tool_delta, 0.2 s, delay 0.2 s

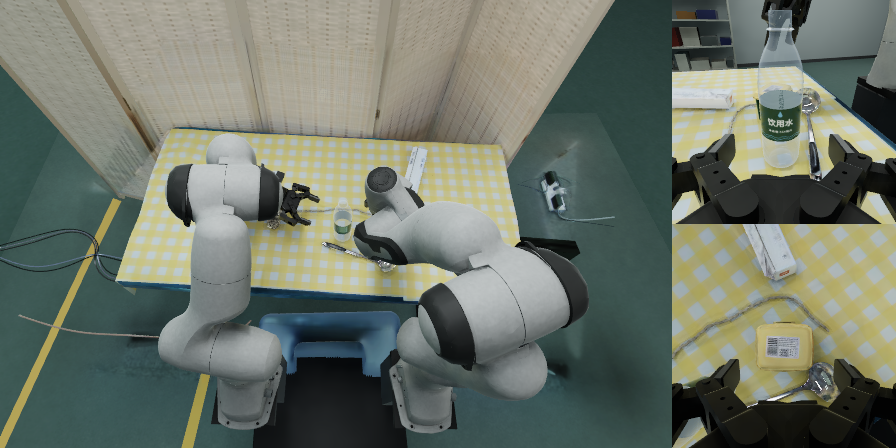R 182 973 558, 19 96 22, 76 0 -65, 85. L -49 1030 623, 93 26 -27, -28 0 -96, 85. Camera 1145, 2 87 49, 100 -3 0

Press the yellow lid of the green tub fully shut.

R499499500500500500501 L500500500500500500501
